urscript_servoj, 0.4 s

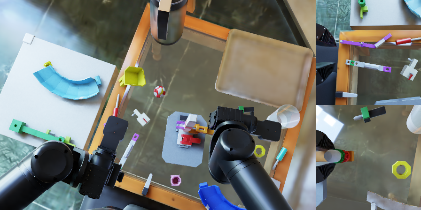R joints -19 -13 54 -68 -128 -32 -60, 337 -121 60, 1 -1 -100, -99 -14 -1, 18. L joints 21 25 -23 -114 85 61 77, 133 149 144, 0 7 -100, -4 -100 -7, 29. Camera 172 16 1086, 18 6 -98, 31 -95 0
servoj([-0.3259, -0.2261, 0.9504, -1.1784, -2.2277, -0.5652, -1.0421]) # right
rq_move(207) # right
servoj([0.3613, 0.4305, -0.4056, -1.9981, 1.4762, 1.0610, 1.3427]) # left
rq_move(176) # left

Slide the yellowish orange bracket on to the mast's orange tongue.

servoj([-0.3576, -0.2218, 1.0199, -1.1756, -2.2859, -0.6092, -1.0193]) # right
rq_move(255) # right
